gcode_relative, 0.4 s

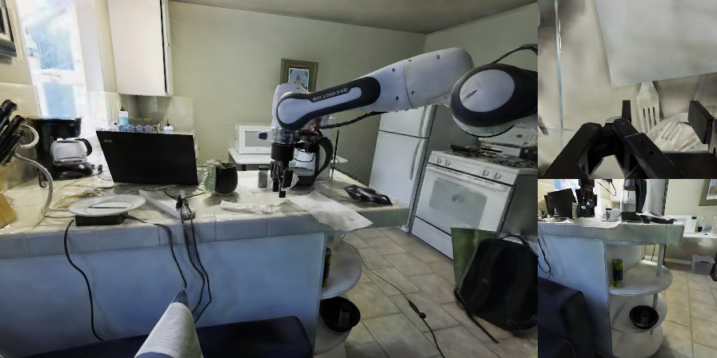R 734 206 49, 0 4 -100, -98 20 0, 57. Camera 44 669 337, 82 -50 -28, -51 -86 5

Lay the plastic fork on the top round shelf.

G91 G1 X0.2 Y0.4 Z-0.1 A-0.1 B0.0 C0.3 S56.7
